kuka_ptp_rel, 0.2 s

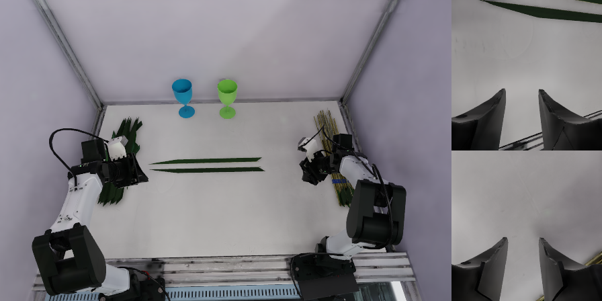R joints -18 88 50 -31 -33 -55, 311 -339 72, 46 41 -78, 68 -73 2, 35. L joints 5 87 64 -39 27 -2, 336 261 147, 47 -42 -78, -10 -90 42, 36. Camera -132 26 985, 54 -7 -84, -14 -99 -1

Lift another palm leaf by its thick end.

R: PTP_REL {A1 7.87, A2 7.99, A3 6.68, A4 -1.28, A5 -1.98, A6 -4.44}
R: GRIP(36.5)
L: PTP_REL {A1 -6.65, A2 -4.14, A3 -2.18, A4 1.09, A5 -2.38, A6 -7.60}
